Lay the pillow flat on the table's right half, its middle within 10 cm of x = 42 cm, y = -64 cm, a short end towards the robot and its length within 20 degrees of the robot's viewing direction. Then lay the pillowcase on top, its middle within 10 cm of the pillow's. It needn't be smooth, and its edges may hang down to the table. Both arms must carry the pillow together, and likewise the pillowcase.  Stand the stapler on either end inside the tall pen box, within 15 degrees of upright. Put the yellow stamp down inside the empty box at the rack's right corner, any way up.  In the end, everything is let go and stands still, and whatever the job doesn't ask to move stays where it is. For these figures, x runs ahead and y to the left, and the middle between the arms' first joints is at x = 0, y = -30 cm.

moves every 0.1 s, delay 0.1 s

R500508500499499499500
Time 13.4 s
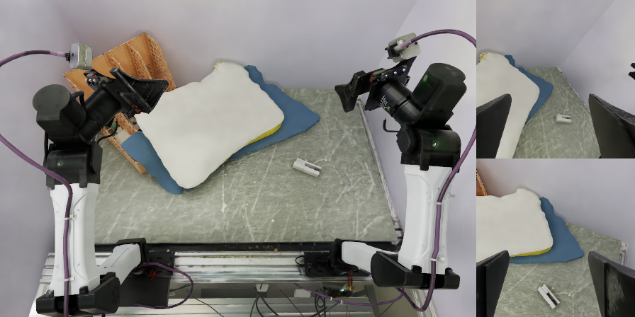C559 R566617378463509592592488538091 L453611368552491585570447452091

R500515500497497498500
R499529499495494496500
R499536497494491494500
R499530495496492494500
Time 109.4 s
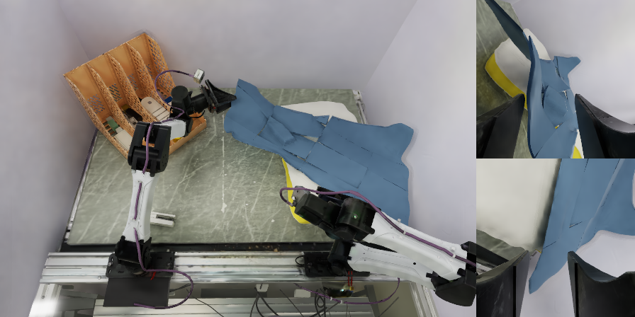C559 R580703332517571569520429568045 L501697435591492542508407465060

R498483505501500503500 L493501497502501507500
R496469507502500506500 L487500494504503513500
R495460509502499507500 L483497490506504518500
R496469506500498505500 L482490492507504516500
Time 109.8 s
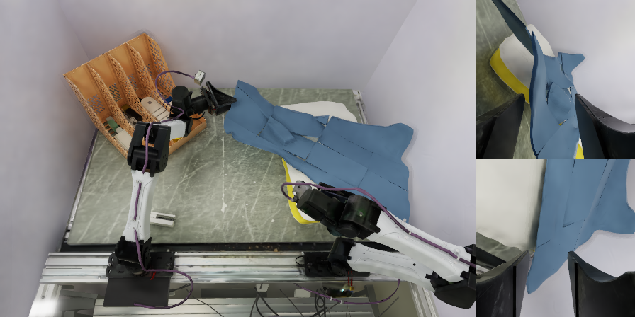C559 R578695334513569571526428564045 L501700434592499540514407465060

R497469506500498504500 L477487491509504518500
R496469505499497504500 L475492490510505520500
R496472505499498503500 L479500490507505518500
R495467506500498505500 L477494488507506518500
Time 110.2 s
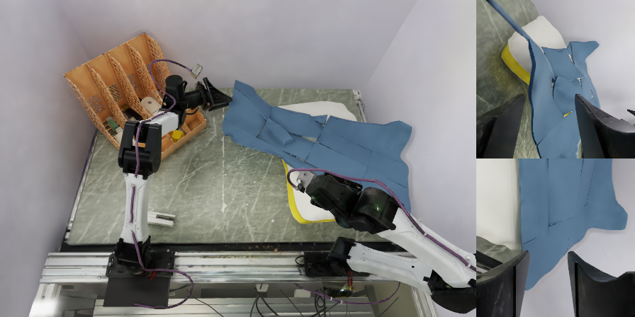C559 R576684337509567574532428562045 L495696432592510538527414457060

R495467506499497505500 L475486486507506518500
R496473505499497504500 L479483489507506514500
R496477504499497504500 L476468486506504510500
R496484503498497503500 L474459483505502506500
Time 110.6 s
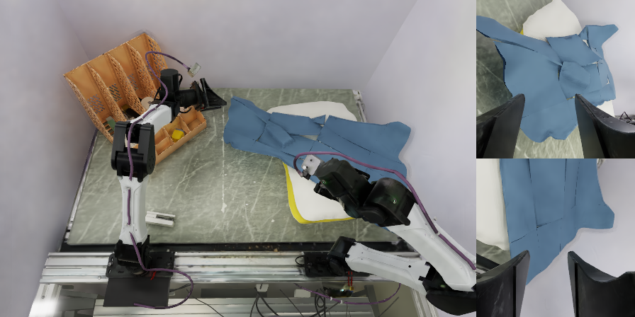C559 R575674339505566575536429560045 L489695429591522536538420453060

R496487502498497502500 L477463483503502504500
R497491502499497501500 L479469484500496507500
R497498501498497500500 L483479485497490511500
R498501500498497500500 L484490484493484515500
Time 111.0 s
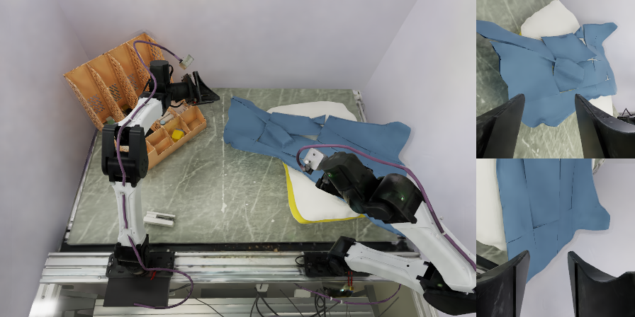C559 R575670339503566575537430561045 L484685427589525539542423453060

R498501500 L483496484491481517500
R498500500 L481501484490479519500
R498500501 L481505484489478519500
R498500501 L481510482489478520500
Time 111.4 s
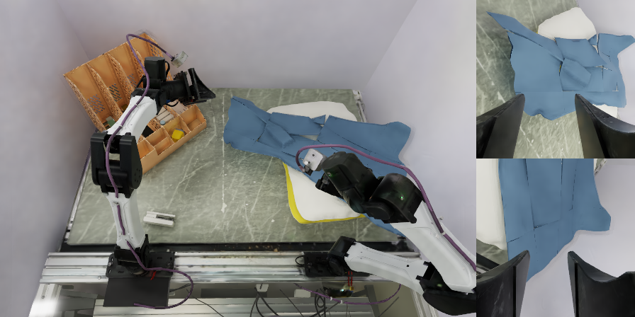C559 R575671339503567574536430562045 L479680422574540554562428468060

R498499501 L480513481488478520500
R498499501 L478514482488477520500
R498499501 L478515482488477520500
R499499501 L477519481488476520500
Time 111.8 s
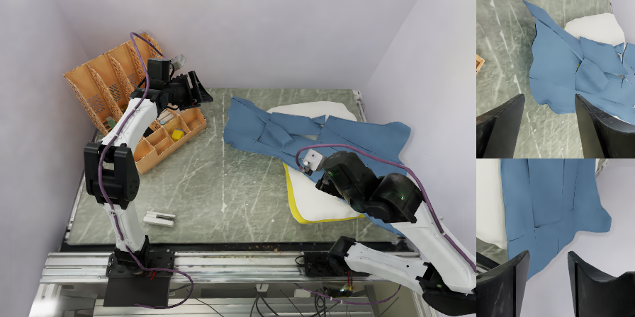C559 R574671339502568573535431563045 L474682417554556563578439487060

L476521481488476519500
R499499501 L475524480488475519505
L474524481488474519505
L474525481488474519506
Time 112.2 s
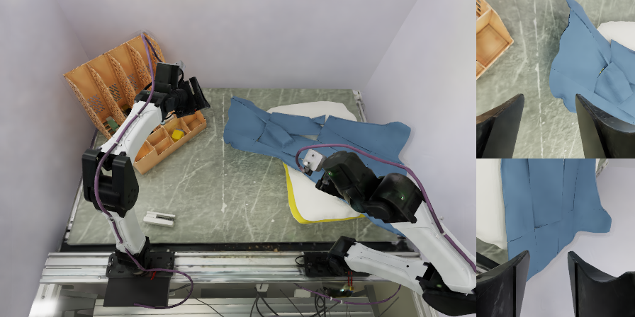C559 R574671339502568573535431563045 L470686412530569566588453509065

L473526481489474519500
L472527483489474519500
L471528484489474520500
L470529488490475519500
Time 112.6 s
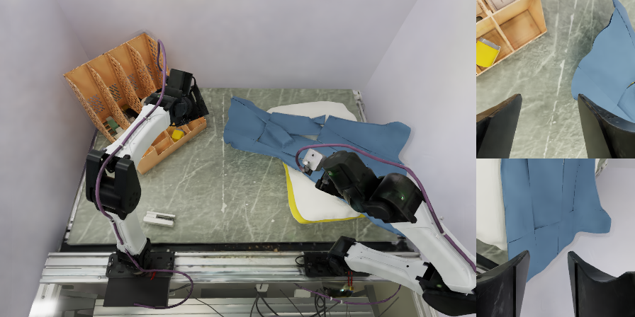C559 R574671339501568574535431563045 L466692408504577564590469531067

L470533492489476519500
L468541500490478517500
L467545505490480516500
L473534506493485512500
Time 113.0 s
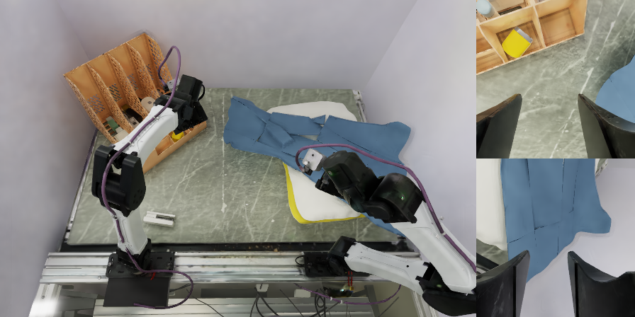C559 R574671339501568574535431563045 L459701406482580557586485549067

L476528508495488511500
L478522510496490509500
L478521512497490509500
L479520513497491508500
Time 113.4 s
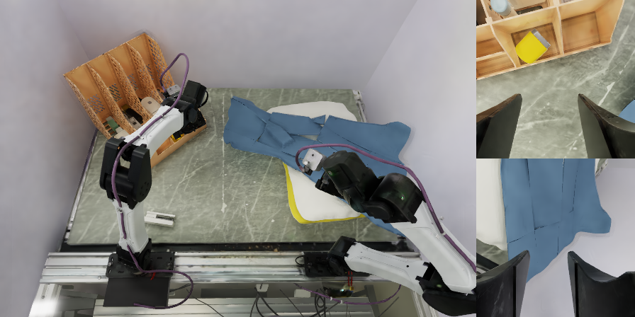C559 R574671339501568574535431563045 L456709407472581551583493556067

L482513511498492507500
L484509511499493506500
L486506511499494505500
L485507510499494505500
